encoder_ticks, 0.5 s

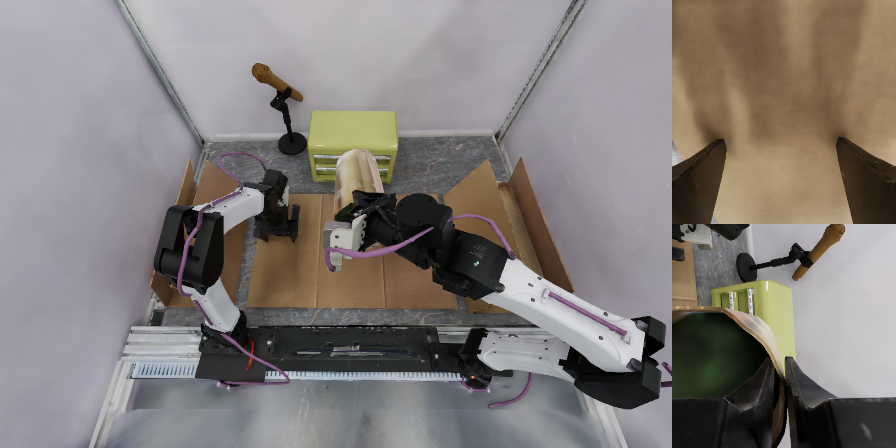R joints 62 70 75 -21 10 -65, 234 10 368, 59 76 -26, 45 -4 89, 9. L joints -12 102 63 -40 -2 -13, 311 240 17, 19 0 -98, 3 -100 1, 80. Camera -98 6 853, 49 7 -87, 8 -100 -3
2748,2840,2902,1806,2166,1309,9,1914,3211,2767,1593,2020,1901,80

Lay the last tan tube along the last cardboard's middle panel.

2754,2861,2847,1838,2171,1252,0,1915,3221,2763,1593,2021,1895,80
